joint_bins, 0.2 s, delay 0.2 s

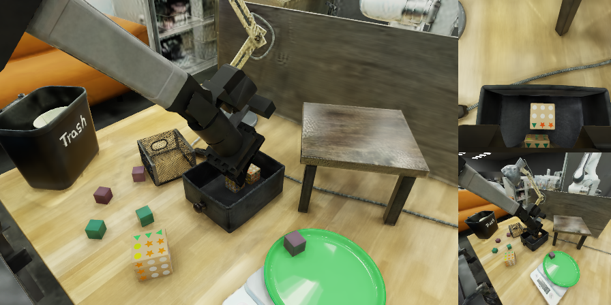R joints -12 137 92 -11 -4 -5, 517 -107 35, 56 -6 -83, -11 -99 0, 26. Camera 143 -405 468, 61 51 -60, 63 -78 -2

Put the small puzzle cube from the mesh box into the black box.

128 128 128 128 128 128 43
